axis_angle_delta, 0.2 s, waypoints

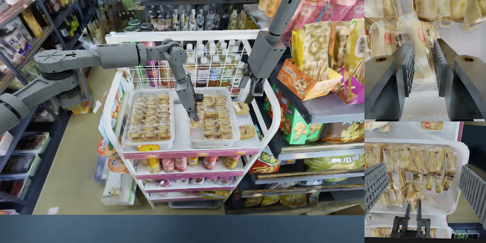R 516 -226 241, 0 9 -100, -100 -4 0, 67. L 538 -63 93, -1 -30 -95, -100 4 0, 17. Base. Head 0 52. Camera 56 -6 666, 62 0 -79, 0 -100 0

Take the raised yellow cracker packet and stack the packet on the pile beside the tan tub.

right position: 0.0 0.6 0.1; rotation: 1.00 -0.03 0.07 1.8; gripper: 6.9
left position: -0.1 0.1 3.5; rotation: -0.50 0.34 0.80 0.5; gripper: 1.4
base: 0.0 0.0 0.0
head: 0.0 -0.1
